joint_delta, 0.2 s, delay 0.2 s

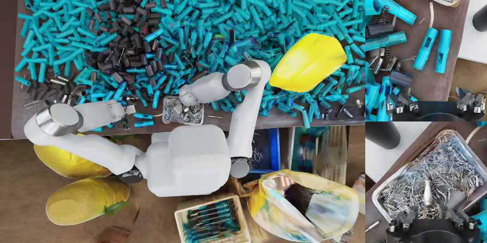R joints -119 -83 66 118 51 -22 -27, 304 -39 90, 0 0 -100, 71 71 0, 35. L joints 89 57 -17 -135 -71 17 12, 241 310 128, 0 0 -100, -97 -23 0, 87. Camera 59 11 1407, 12 -1 -99, -5 -100 1

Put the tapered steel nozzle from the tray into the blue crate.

R434497506482484460524501 L500500500500500500500501
